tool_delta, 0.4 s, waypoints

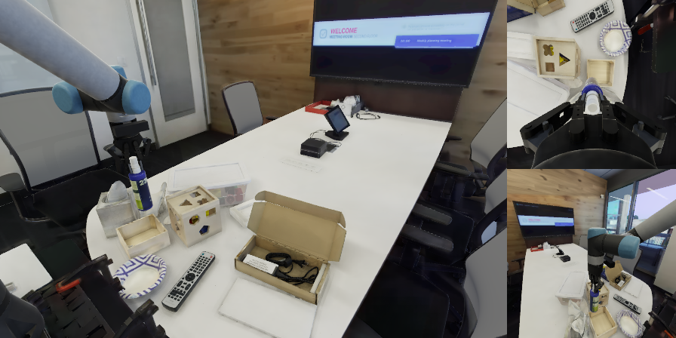R -392 371 754, 0 100 0, -75 0 -66, 25. Camera 650, -1 46 89, 100 2 0

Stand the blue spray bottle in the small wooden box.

R547535515500500500494
